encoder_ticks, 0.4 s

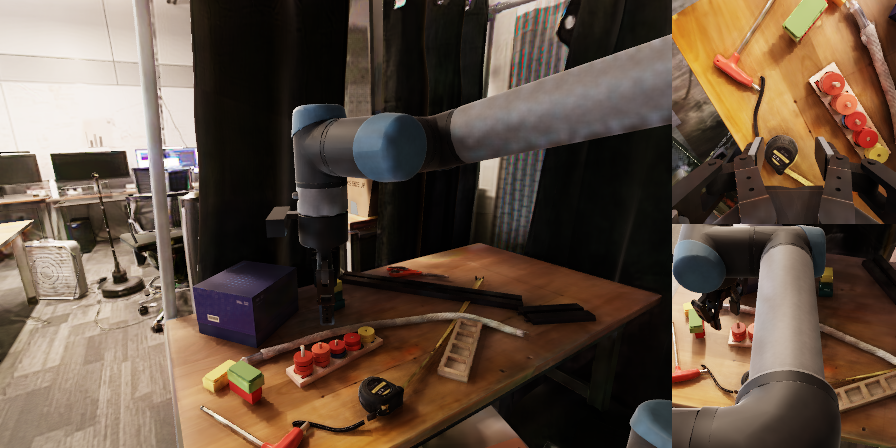R joints -175 -98 111 -102 -90 -51, 410 169 185, 0 0 -100, 83 -56 0, 46. Camera -8 447 444, 79 -57 -24, -59 -81 -3
55,931,3306,882,1023,1468,46

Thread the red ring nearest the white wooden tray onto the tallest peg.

done
